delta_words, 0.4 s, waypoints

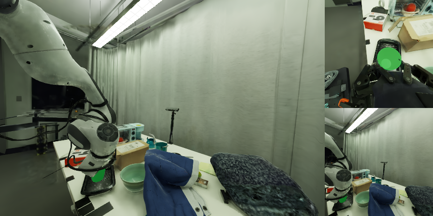R -319 344 567, -41 71 57, 81 0 59, 73. Camera 456, 0 4 100, 100 -3 0

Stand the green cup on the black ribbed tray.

R right 4 up 3 away 16 tipaway 1 tipleft 1 close 40
